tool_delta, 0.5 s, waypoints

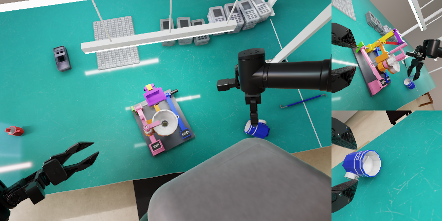R 383 792 180, 31 75 -58, 31 50 81, 63. L -267 710 53, 79 28 54, 37 48 -79, 35. Camera 861, 0 96 27, 100 0 0

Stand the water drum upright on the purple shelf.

R500498558501500500525 L500500500500500500501
